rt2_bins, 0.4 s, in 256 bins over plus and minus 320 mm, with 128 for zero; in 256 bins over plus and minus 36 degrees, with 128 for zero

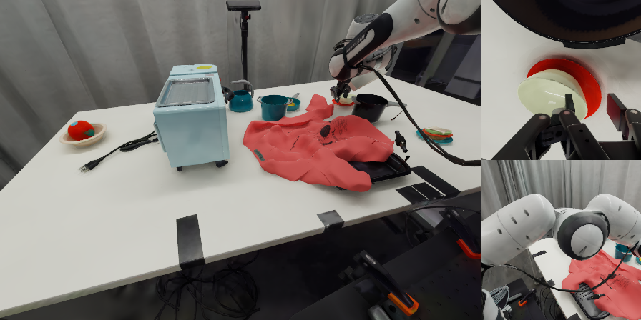R 780 -379 43, 29 -32 -90, 6 95 -32, 40. Camera 138 385 399, 73 -28 -62, -39 -92 -4

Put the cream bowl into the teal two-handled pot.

0 128 127 126 128 128 128 140
